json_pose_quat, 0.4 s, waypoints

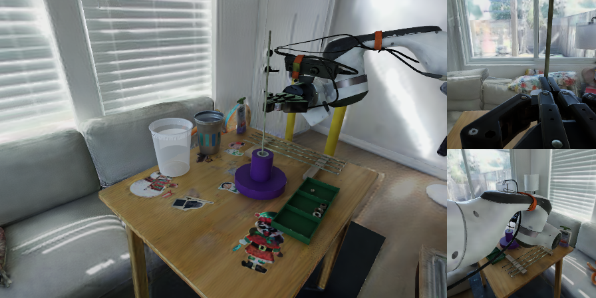R 565 -34 217, 25 97 6, 97 -25 -3, 4. Camera 380 534 424, 41 -77 -48, -88 -48 2
{"arm": {"position": [0.565, -0.034, 0.217], "rotation": [0.453, -0.547, -0.412, -0.570], "gripper": 0.004}}

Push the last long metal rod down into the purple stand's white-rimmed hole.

{"arm": {"position": [0.564, -0.032, 0.184], "rotation": [0.442, -0.560, -0.419, -0.562], "gripper": 0.000}}
